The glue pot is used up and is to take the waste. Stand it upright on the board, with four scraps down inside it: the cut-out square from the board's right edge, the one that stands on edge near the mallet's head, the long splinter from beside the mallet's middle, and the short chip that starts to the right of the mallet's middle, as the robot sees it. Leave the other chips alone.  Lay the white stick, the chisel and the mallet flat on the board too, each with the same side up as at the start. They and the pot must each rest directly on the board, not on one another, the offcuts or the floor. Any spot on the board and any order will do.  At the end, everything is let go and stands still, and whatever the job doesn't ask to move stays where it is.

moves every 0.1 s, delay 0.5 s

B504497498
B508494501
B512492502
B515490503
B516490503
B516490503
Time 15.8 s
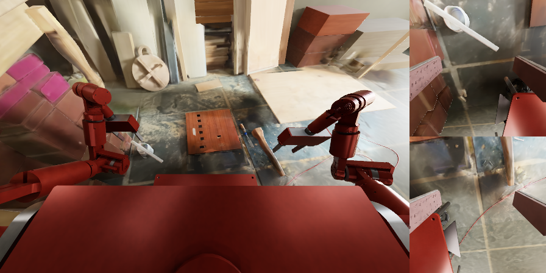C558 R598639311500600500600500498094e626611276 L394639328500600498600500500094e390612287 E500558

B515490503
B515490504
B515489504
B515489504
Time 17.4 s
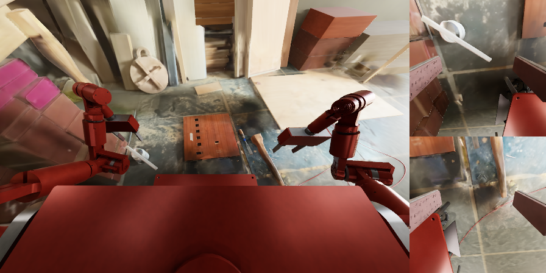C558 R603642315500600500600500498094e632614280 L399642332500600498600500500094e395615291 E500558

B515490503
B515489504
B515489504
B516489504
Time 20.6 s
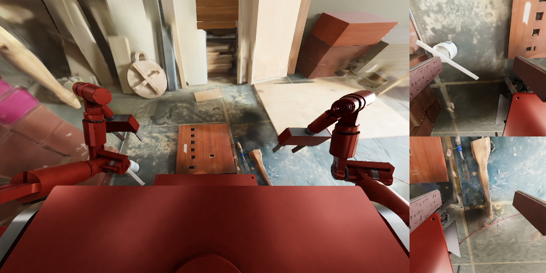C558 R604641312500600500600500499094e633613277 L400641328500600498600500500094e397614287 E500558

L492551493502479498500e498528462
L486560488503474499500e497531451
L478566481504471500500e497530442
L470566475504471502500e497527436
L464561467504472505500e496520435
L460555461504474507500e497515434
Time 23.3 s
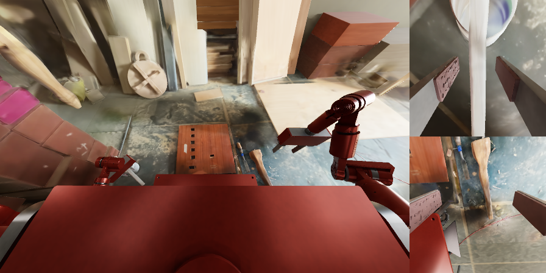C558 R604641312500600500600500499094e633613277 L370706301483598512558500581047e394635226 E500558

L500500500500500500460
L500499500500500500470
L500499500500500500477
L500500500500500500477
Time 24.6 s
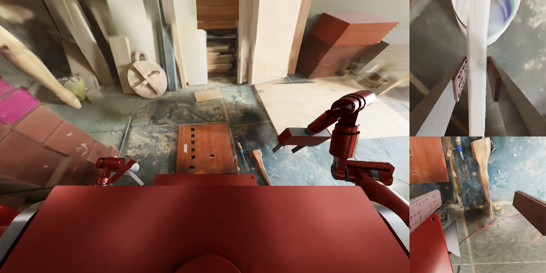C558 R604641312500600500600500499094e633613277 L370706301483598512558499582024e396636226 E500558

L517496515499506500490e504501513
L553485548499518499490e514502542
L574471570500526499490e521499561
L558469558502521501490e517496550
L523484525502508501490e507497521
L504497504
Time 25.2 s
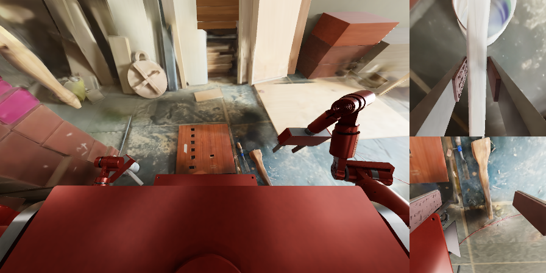C558 R604641312500600500600500499094e633613277 L371704302484598512559500581024e397636229 E500558

L500500500
hold
hold
hold
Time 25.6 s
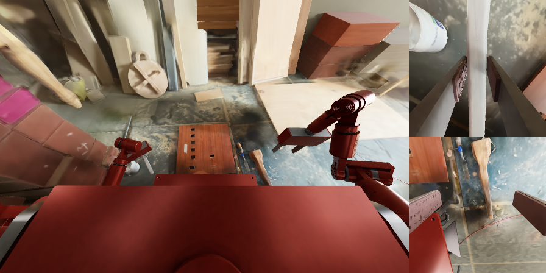C558 R604641311500600500600500498094e633613277 L395694325488598517580499560024e402635246 E500558

L503501502500501500490e501499502
L511506507499503500490e504499506
L522513513499506499490e507498510
L533519518499508498490e510497514
L541522521499510498490e513496517
L547524523500512499490e516494520
L552524522500513499490e517493521
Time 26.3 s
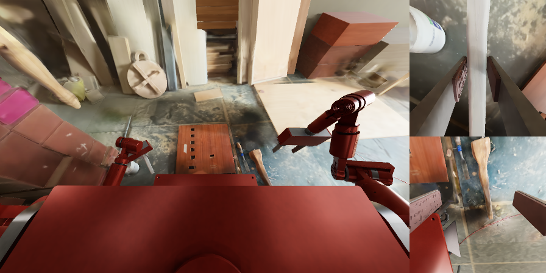C558 R604641312500600500600500499094e633613277 L396695325488598517581500559024e403635248 E500558

L554523521500514499490e518491523
L554521519501515499490e519490523
L551520515501515500490e519489522
L546517513501514501490e518488522
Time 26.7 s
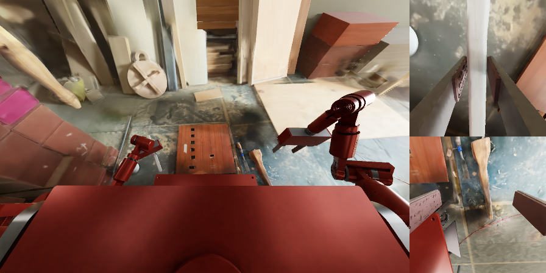C558 R604641312500600500600500499094e633613277 L411703333492598517588499548024e408634254 E500558

L540515510501513501490e516487520
L532512508501511501490e514489516
L525507507502509501490e512490513
L517505504501507501490e509493509
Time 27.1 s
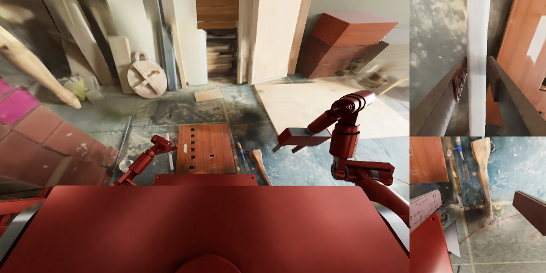C558 R604641312500600500600500499094e633613277 L434714341497598518596498527024e416630264 E500558

L509503502500504501490e505495506
L503501501e502498502
hold
hold
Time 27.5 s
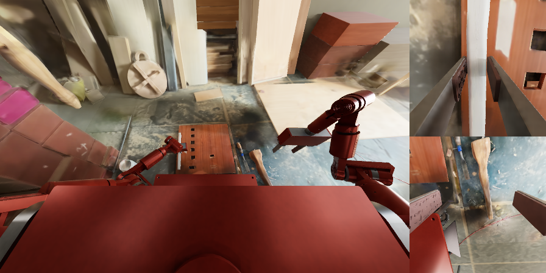C558 R604641312500600500600500499094e633613277 L450720345499598520600499509024e422625272 E500558

hold
hold
L500505500
L500509500
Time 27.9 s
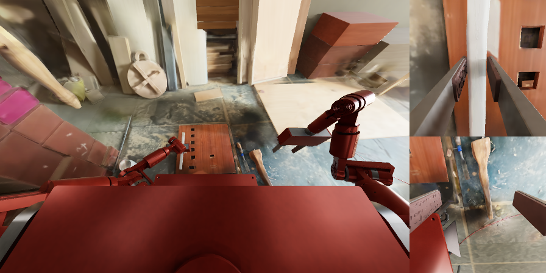C558 R604641312500600500600500499094e633613277 L454721346499598520600500504024e424623274 E500558

L500509500
L500509501
L500507500e494496508
L500505501e492497508
L499504501
L500503500
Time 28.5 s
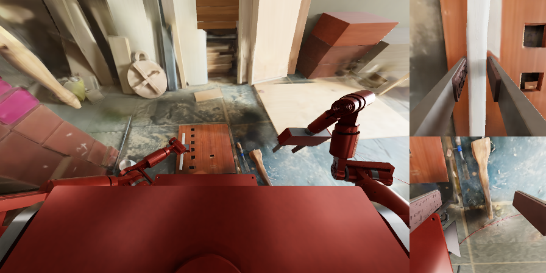C558 R604641312500600500600500499094e633613277 L454724346499598520600500503024e425622275 E500558

L501501500501500500522
L500500500500500500522
L499500500500500500515
hold
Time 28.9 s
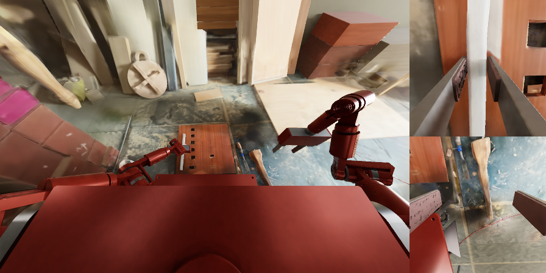C558 R604641312500600500600500499094e633613277 L454727346499598520600500503024e424621278 E500558

hold
hold
L500494500
L500488500
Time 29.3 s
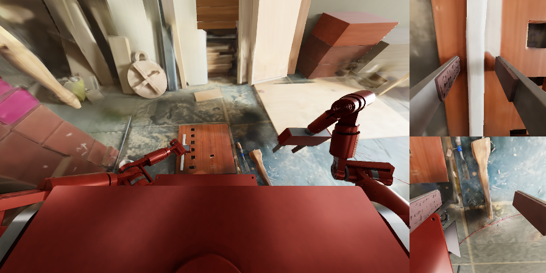C558 R604641312500600500600500499094e633613277 L454727346499598521600500504045e424620279 E500558

L501486500
L500487499e486502501
L499492499e486500505
L499498499
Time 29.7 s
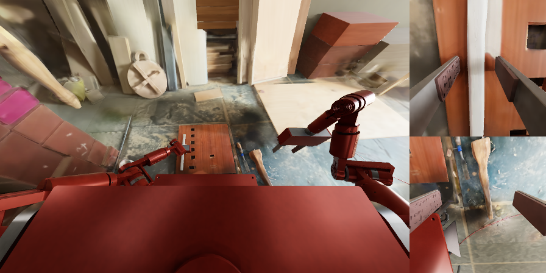C558 R604641312500600500600500499094e633613277 L454726347499598521600500504045e424621278 E500558

hold
hold
hold
L493498501500498500500e495501499
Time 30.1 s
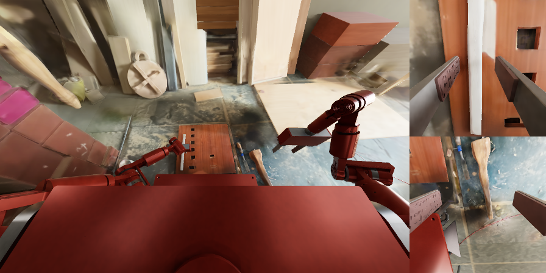C558 R604641312500600500600500499094e633613277 L455722346499598521600500503045e420622277 E500558

L474492503499493500500e484505496
L452485506499488500500e472508492
L441479507500487500500e466509489
L444478505501488500500e468507489
L461485502501492500500e479504492
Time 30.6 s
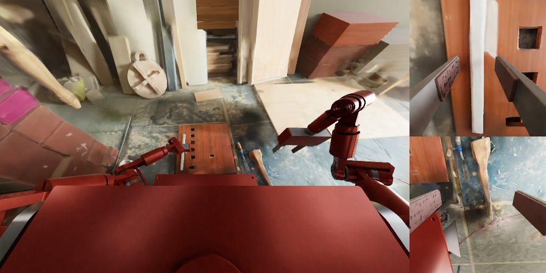C558 R604641312500600500600500499094e633613277 L454721347499598521600500504045e418623277 E500558

L484494501e492501497
L497499500
hold
hold
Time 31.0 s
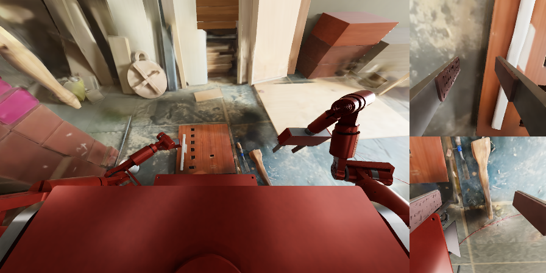C558 R604641312500600500600500499094e633613277 L437715349496598521598500519045e409625275 E500558

hold
L492501496499498500500e497501497
L469502486497491499500e485505487
L441500474497483497500e470509474
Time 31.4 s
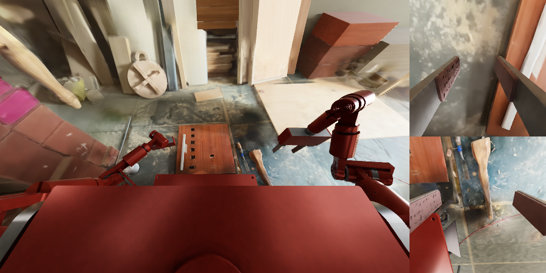C558 R604641312500600500600500499094e633613277 L426711350495598521597500526045e402626272 E500558

L418495465497478498500e459510463
L404486460498477500500e455506458
L402476459500478501500e456501457
L410469462501481503500e460497460
L431469470502487504500e469495468
L459479481502493503500e481495480
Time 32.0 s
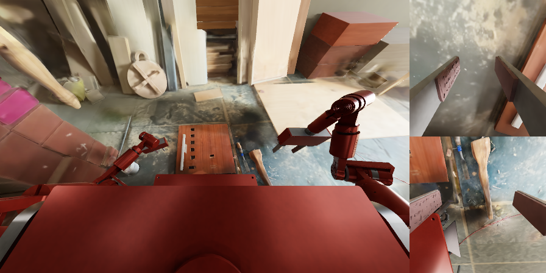C558 R602643309500600500600500498094e630615274 L406712341495598517591498542045e391630264 E500558

L485493492501497501500e493498492
L497499498
hold
hold
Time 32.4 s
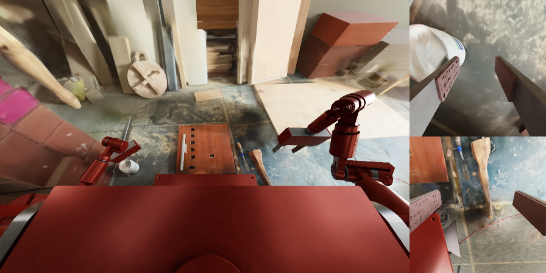C558 R604641312500600500600500499094e633613277 L369700326487598514574500567045e377629249 E500558

hold
L500511501e502500501
L500535504500498500500e506502503
L500551502500496500500e509503504
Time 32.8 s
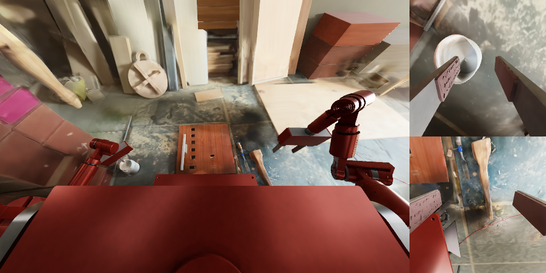C558 R604641312500600500600500499094e633613277 L363696322485598515571500571045e373629244 E500558

L501541500e508503503
L500517500e503501502
L500502501
hold
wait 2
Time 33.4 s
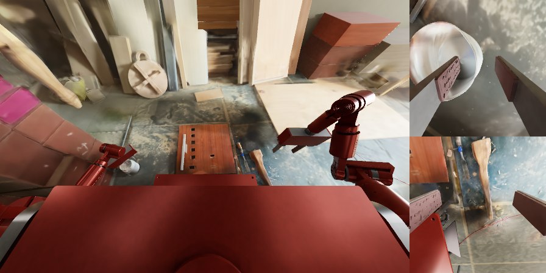C558 R604641312500600500600500499094e633613277 L362712323485598514568500573045e375629245 E500558

L500500500500500500460
L500500500500500500460
L500499500500500500471
L500500500500500500491
L500500500500500500495
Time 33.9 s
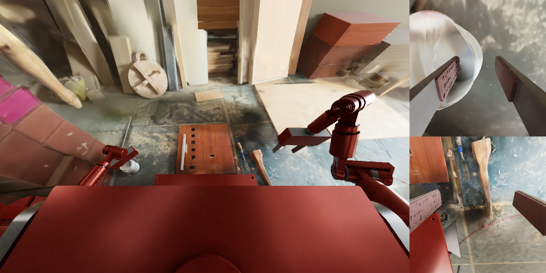C558 R604641312500600500600500499094e633613277 L363714323485598514568500573045e376630245 E500558

L500499500500500500495
L500500500500500500495
L500494500
L500488500
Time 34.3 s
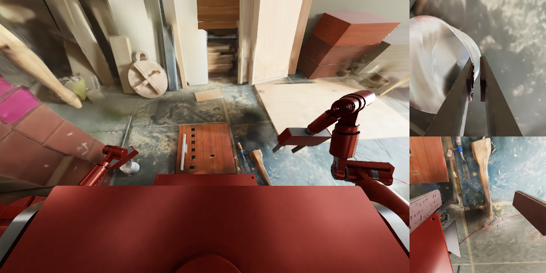C558 R604641312500600500600500499094e633613277 L363714323485598514568500573006e376630245 E500558

L500486500
L500490500
L500496500
hold
hold
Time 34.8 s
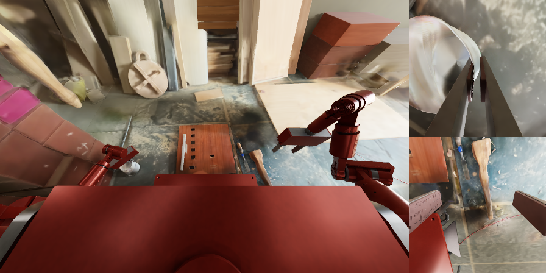C558 R604641312500600500600500499094e633613277 L363713323485598514568500573006e376630245 E500558

hold
L518499505499505499495e506501506
L564493519497519497495e523504521
L614477534497534496495e543505539
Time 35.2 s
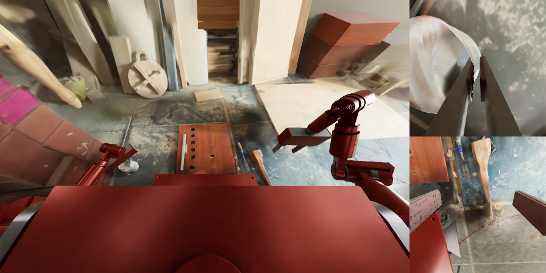C558 R604641312500600500600500499094e633613277 L363709323485598515568500573006e376630245 E500558

L642457541499543497495e557501549
L640440538502545499495e561493551
L613436530505539501495e552487543
L569454517505525502495e534489527
L526481507502509501495e513495510
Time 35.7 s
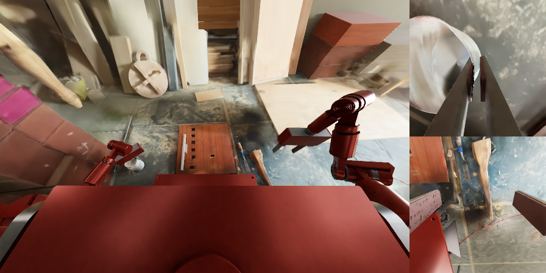C558 R604641312500600500600500499094e633613277 L382707328490599513582500558006e382630251 E500558

L504496502
hold
hold
hold
